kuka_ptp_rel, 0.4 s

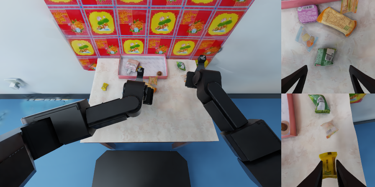R joints -16 21 28 -93 -21 -35 69, 577 -235 94, 50 -7 -87, -14 -99 0, 24. L joints 32 -14 -72 98 27 64 -78, 490 25 93, 34 -6 -94, -14 -99 1, 77. Torso joints 115. Base. Camera 221 23 600, 49 -1 -87, 1 -100 2

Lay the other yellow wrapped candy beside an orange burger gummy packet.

R: PTP_REL {A1 -0.43, A2 0.45, A3 -0.55, A4 1.08, A5 -0.97, A6 0.87, A7 -0.48}
R: GRIP(0.0)
L: PTP_REL {A1 1.42, A2 -0.44, A3 -4.67, A4 1.85, A5 2.44, A6 4.90, A7 1.09}
L: GRIP(76.3)
